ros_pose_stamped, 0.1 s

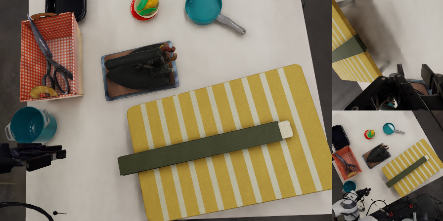R 436 191 141, 14 -66 -74, 31 74 -60, 35. Camera 441 -209 784, 16 18 -97, 3 -98 -18
pose: {position: {x: 0.4360, y: 0.1908, z: 0.1406}, orientation: {x: 0.121, y: 0.924, z: -0.342, w: 0.123}}
gripper: {position: 0.0349}

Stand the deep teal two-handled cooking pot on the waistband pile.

pose: {position: {x: 0.4455, y: 0.2207, z: 0.1335}, orientation: {x: 0.195, y: 0.944, z: -0.246, w: 0.102}}
gripper: {position: 0.0331}
